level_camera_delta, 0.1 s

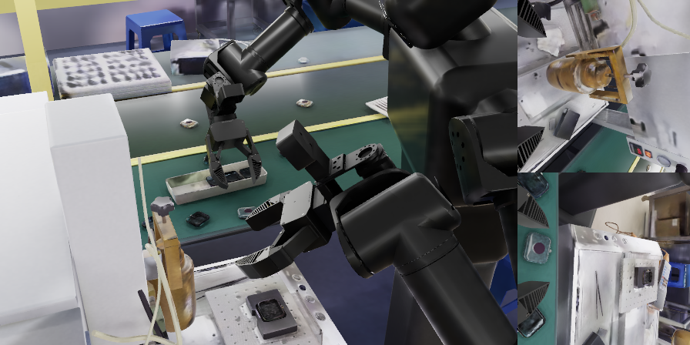R -40 696 1116, 27 64 -72, -93 -2 -36, 62. L -31 534 677, -81 58 12, 14 -1 99, 94. Camera 765, 0 51 86, 100 0 0

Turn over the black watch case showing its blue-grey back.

R516514491488522495499
